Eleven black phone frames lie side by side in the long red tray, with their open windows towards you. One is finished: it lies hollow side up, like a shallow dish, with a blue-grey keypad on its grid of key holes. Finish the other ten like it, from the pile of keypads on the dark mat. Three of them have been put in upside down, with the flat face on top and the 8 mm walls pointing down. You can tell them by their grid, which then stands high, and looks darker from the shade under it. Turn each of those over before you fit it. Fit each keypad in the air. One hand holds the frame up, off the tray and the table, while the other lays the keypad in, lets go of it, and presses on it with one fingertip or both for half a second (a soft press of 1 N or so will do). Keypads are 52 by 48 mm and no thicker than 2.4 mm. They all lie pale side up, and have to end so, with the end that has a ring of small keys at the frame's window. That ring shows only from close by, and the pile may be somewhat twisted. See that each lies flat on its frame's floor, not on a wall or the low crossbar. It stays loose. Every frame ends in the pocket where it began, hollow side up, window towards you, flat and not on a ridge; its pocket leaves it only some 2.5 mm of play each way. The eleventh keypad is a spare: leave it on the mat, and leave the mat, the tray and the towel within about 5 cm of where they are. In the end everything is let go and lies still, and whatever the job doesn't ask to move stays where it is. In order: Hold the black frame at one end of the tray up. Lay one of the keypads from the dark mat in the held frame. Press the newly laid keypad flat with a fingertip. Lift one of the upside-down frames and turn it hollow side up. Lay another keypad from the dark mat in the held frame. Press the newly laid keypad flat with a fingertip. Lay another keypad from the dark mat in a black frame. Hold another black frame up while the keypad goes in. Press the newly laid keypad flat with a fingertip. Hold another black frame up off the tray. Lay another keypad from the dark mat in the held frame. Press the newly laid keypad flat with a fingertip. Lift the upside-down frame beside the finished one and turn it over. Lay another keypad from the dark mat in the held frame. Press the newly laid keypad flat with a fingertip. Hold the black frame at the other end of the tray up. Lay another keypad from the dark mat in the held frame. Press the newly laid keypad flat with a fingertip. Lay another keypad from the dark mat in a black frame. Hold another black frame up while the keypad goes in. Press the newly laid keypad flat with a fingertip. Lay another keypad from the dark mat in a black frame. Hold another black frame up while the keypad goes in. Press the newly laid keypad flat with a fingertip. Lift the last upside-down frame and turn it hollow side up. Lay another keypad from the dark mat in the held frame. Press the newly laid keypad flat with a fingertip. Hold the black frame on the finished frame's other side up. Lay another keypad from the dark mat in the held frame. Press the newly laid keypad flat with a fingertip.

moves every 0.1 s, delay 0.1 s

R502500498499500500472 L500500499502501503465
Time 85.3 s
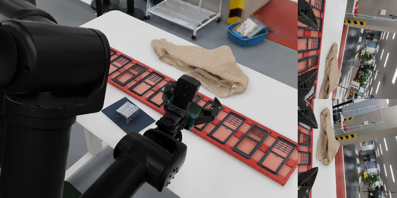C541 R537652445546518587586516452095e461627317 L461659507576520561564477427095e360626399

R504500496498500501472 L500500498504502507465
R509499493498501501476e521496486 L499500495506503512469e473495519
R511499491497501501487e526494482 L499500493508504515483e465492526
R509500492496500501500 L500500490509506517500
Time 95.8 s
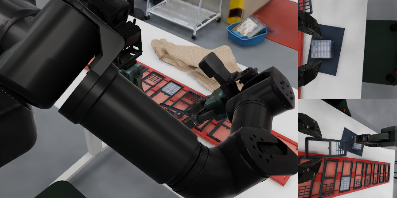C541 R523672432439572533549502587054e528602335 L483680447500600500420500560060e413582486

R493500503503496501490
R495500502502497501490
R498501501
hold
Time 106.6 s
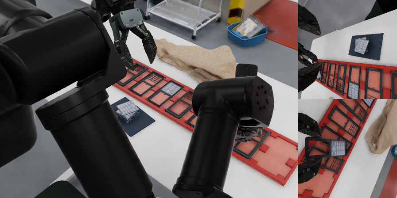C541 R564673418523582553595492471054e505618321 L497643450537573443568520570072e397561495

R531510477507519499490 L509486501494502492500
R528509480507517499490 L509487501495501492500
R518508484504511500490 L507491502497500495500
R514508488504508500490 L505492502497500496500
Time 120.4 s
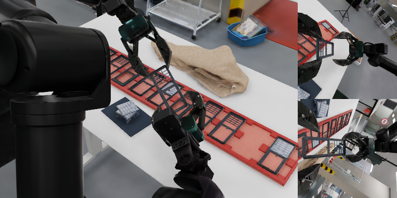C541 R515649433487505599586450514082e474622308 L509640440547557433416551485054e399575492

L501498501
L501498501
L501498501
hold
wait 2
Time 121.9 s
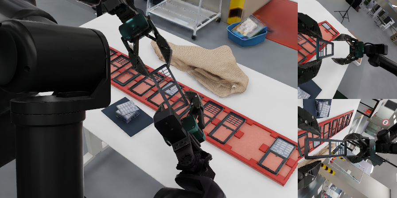C541 R516649432487506599585449515063e475622308 L509639441547557433416552484054e399575492

R500500500500500500478
R500500500500499500487
R500500500500499500487 L500500500500500500515
R500501500500500500487 L500500500500500500515
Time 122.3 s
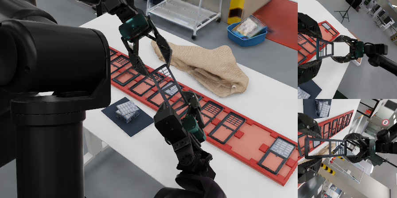C541 R516649432486506599585449515054e475622308 L509639441548557433416552484055e398575492

R501503497 L497498503500500500512
R503504495 L495495507500500500506
R505508494497499501490 L491498509502499504500
R506510494494498501490 L488503509504498507500
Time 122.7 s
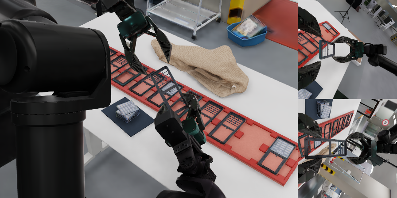C541 R516651430486508599585450516054e476621307 L507638443547558434415550484067e397574493

R504510497490496501490 L486513505507496511500
R501510499486495501490 L485521503509494515500
R500508501486495501490 L484523499509494515500
R500508501486495502490 L485523500510494515500
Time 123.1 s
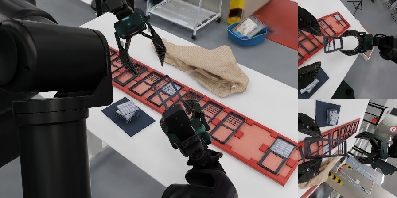C541 R517657429480526594585456530054e482619305 L502646446540574445408535481068e396569494

R500508501486494502490 L484524499510494515500
R499506502487494502490 L485522498510493514500e512495498
R499508503487494502490 L484524499511492514500e514498497
R499508503487494503490 L485524497511493513500
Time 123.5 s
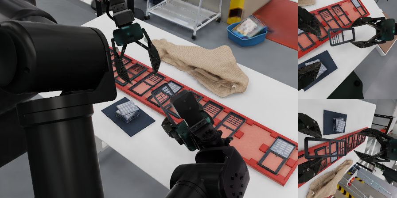C541 R517662429471545585583468545054e489617305 L496656448528588462405519474068e400565494

R500507503487494503490 L484526497511491511500
R500507503487494502490 L483527500510490509500
R499503503493495501490 L487518498506494505500
R499504503493495501490 L489517498507495507500
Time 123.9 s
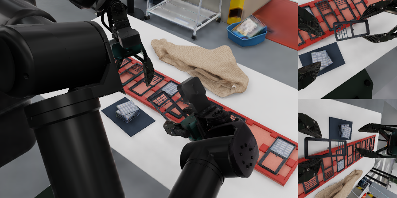C541 R517665430464557574580478556054e498616308 L491665449521595477407511464068e407566492

R500509501489496503490 L488518499508494509500
R502504503492497501490 L491515495506496507500
R501504502494496501490 L492512499506496507500
R500506500493496502490 L494511500506496507500
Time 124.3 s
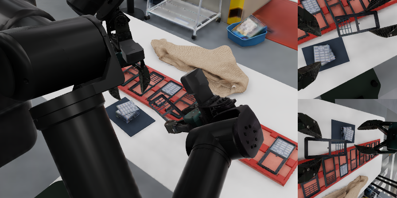C541 R517669429458564564578489562054e503615313 L487671450511599489410505457068e415567489

R502505501494497501490 L496510498505497506500
R501503502495498501490 L495509499505497505500
R500503501496498501490 L496507498504498504500
R501502501496498501490 L496507498503498503500e508510493
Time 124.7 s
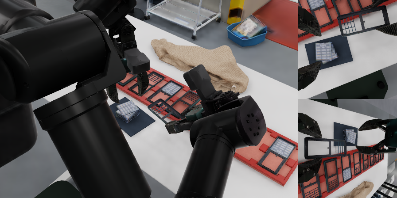C541 R517670430455568558576495565054e507615317 L485674450504600496411502454068e421569485

R501504500495498501490 L496508499504497504500e508511493
R501503501495498501490 L494509498504497505500
R501502501 L497505497
L498502498
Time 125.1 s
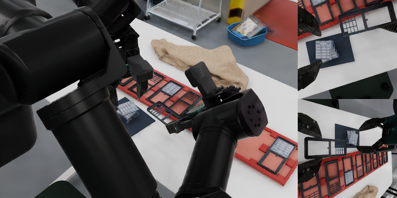C541 R517672430452571552574500567054e509615320 L484676451500600501413500451068e424571483

L499501498
L499501498
L499501498
L498502498
L499501498
hold
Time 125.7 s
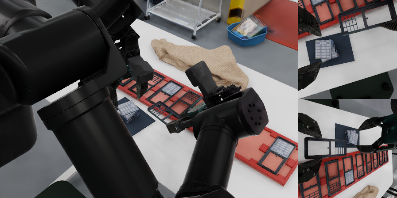C541 R517672430452571552574500567054e510615320 L484677450499600501413500451068e425572482

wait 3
L500502500
L500504500
L499506500
L500507500
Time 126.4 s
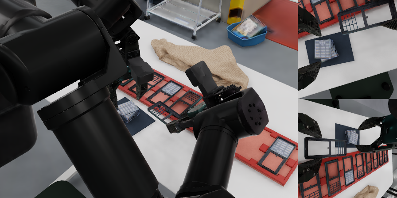C541 R517672430452571552574500567054e510615320 L484678450499600501413500451068e425573482

L500506500
L500505500
L500505500
L500504500
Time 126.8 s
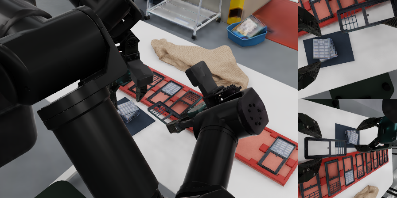C541 R517672430452571552574500567054e510615320 L483680450499600501413500451068e425574482

hold
hold
hold
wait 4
L500500500500500499478
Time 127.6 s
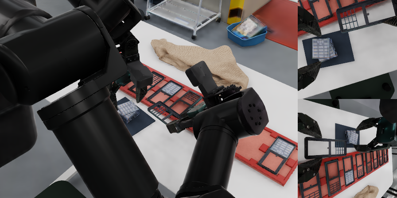C541 R517672430452571552574500567054e510615320 L483680450499600501413500451068e425574482

L500500500500500499478
L499499500499500500483
L500499501500500500493
L501499501500500500495
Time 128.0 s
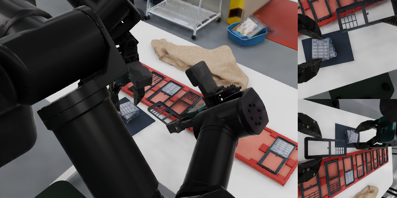C541 R517672430452571552574500567054e510615320 L483680450500600501413500451051e425574482

L501499501500500500495
L501499500500500500495
L500500500500500500505
hold
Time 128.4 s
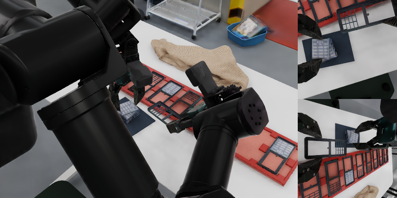C541 R517672430452571552574500567054e510615320 L483680450500600501413500451051e424573482

R498500501 L500497500
R497500503 L500495500
R494499506 L501490500499503499500
R491499508 L501486501499505497500
R490499509 L502484504498511494500
R491499509 L502484504497516492500
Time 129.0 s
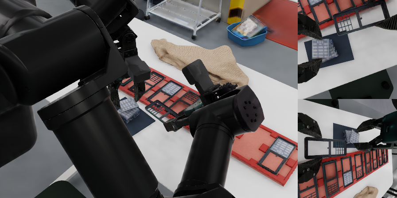C541 R514672432452571552574501567054e509616321 L485675449504600498409503459051e421569485

R491499509 L501486506499517491500
R490499509 L501488505499517490500
R490499509 L500491503499517491500
R491499509 L500492506501516492500
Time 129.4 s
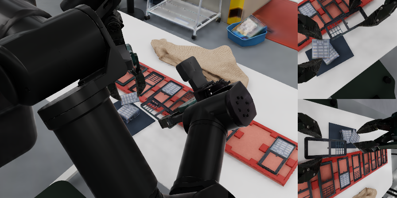C541 R511672435452571552574501567054e509617323 L486670451517598493403516483051e414562490

R491500508 L501495504503517498500
R490499508 L501496505505518502500
R490499509 L504498506506518504500e512491495
R491499509 L503499507506517506500e514493494
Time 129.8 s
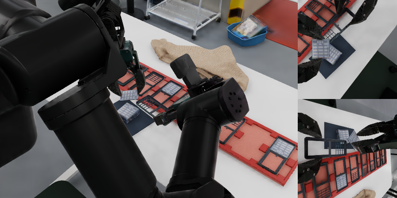C541 R507672438452571552574501567054e508618325 L486668452515599494402515510051e413556490

R491499509 L503500505506517507500
R491499509 L504500505506518506500
R490499509 L504500505505518506500
R490499509 L503500506504518506500
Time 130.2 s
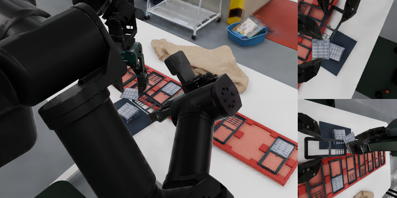C541 R504672441452571552574501567054e507619327 L487668452504600499407504536051e419554487

R490499509 L504500506502518504500e507504496
R492499508 L504501507501517502500e502507500
R494499505 L502502503500510500500
R495499505 L501501502500509500500
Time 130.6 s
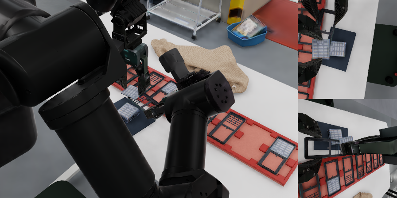C541 R501672444452571552574501567054e507620329 L488668455501600501417500556051e422554485

R495499506 L501501500500512500500
R494499506 L503500503500513500500
R496499504 L502500503500508500500e498508502
R496499504 L502500504501506500500e496510503
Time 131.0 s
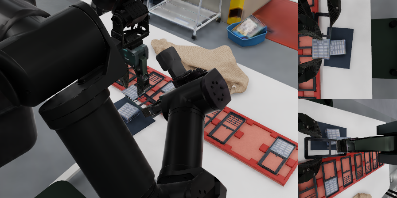C541 R499672445452571552574501567054e506621331 L488668455501600501427500568051e423555485

R496499504 L501502500499507500500
R496499503 L501501499499505500500
R498499502
hold
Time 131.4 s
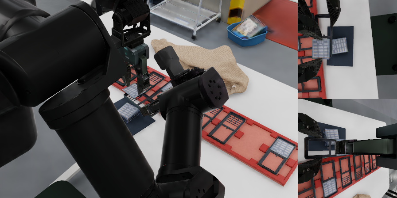C541 R498672446452571552574501567054e506621331 L488668456501600501431500573051e423557485

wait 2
L501503499
L503505499500501499500
L503508499
L501509499
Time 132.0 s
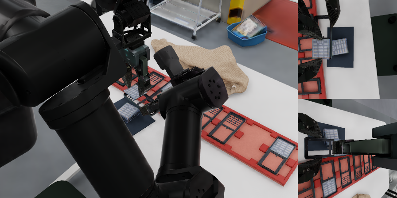C541 R498672446452571552574500567054e506621331 L490670455502600500432501573051e423558485

L500507500500500499500e496512502
L500504500e494512503
L499503500
hold
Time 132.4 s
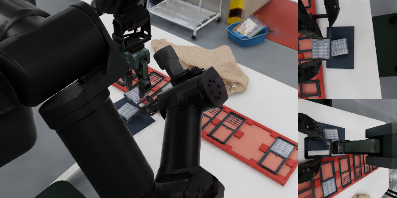C541 R498672446452571552574500567054e506621331 L490672455503600500432502574051e423561485

hold
hold
hold
L499500501500499501514
L499500501500500501507
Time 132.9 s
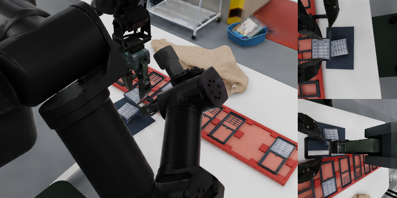C541 R498672446452571552574500567054e506621331 L490672455502600500432501573053e422561485

L500498499500500500505
L501496498e496505502
L501496499500500500466e496506502
L500499499499500500466
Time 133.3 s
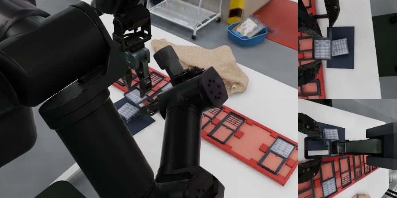C541 R498672446452571552574500567054e506621331 L490671455502600501432501573052e422562486

L500502500499500500473
L500504501500500500489
L499504500
L499504499
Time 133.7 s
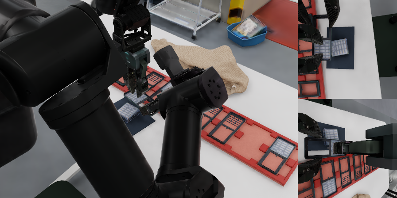C541 R498672446452571552574500567054e506621331 L490672455503600500432502573025e421563486

L499503499
L499502499e499506500
L499502499e499506500
L499501499
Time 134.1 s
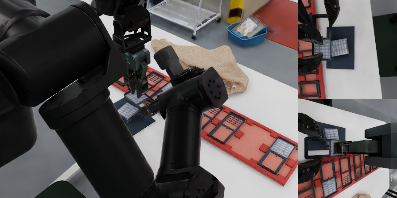C541 R498672446453571552574501567054e506621331 L490672455503600500432502573025e421564486

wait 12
L500499500
L500498499
L500494499
L500491499
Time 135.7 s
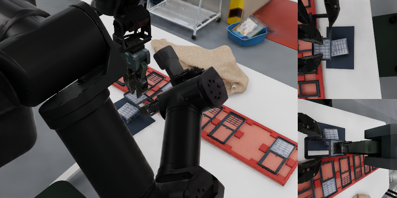C541 R498672446452571552574500567054e506621331 L489672455502600500432501573025e421564486

R502501500 L501490500
R502503499 L502489502
R502503498 L503491503e496502502
R501503498 L503491502500500499536e496502502
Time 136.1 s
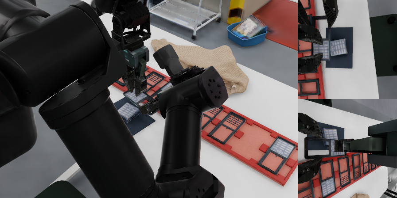C541 R498671447452570553574500567054e506621331 L489669455502600500432501574024e420563486

R501503499 L503492501500499500536
R500502499 L502493501500500500527
L504494502501500499511
L504496502
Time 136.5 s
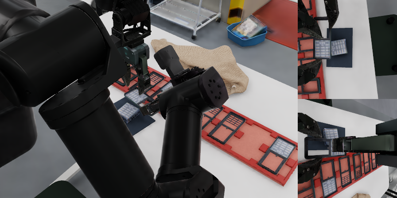C541 R498672446452571552574500567054e506621331 L489667454501600499432501573059e419564487

L503497502
L503497502
L503497502
L503497502
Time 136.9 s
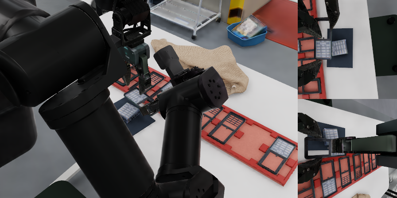C541 R498672446452571552574500567054e506621331 L489667455502600500432501573059e419563487

L501499501
hold
hold
Re512492496
Re524483494
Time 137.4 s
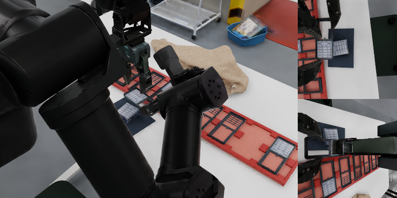C541 R498672447452570553574501567054e508620331 L490666455502600500432501573059e419563487

R502499499e530477495
Re530475496
Re531472497
R502502498e533468498
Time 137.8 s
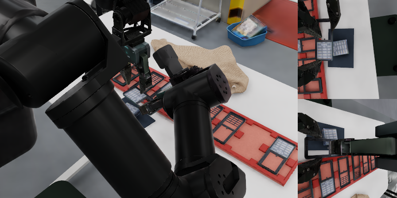C541 R497671447452570552573500568054e517613330 L490666455502600500432501573059e419563487

R504503497e534465499
R505503496e533463501
R505503495e532461503
R506503495e530461504
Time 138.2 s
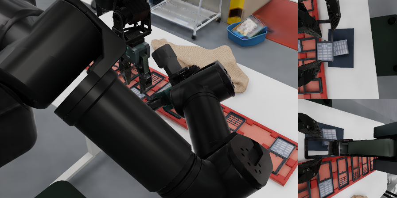C541 R496671447451570552573499569054e526604331 L490666455502600500432501573059e419563487

R507503495
R508502496499503500490
R505501498
R504500499
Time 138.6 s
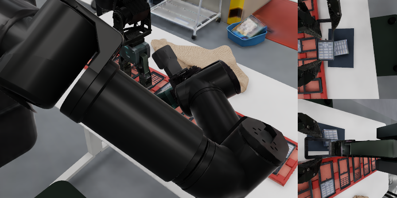C541 R498671447452571552573500568054e530598332 L490666455502600500432501573059e419563487

R503501498
R501502498
hold
hold
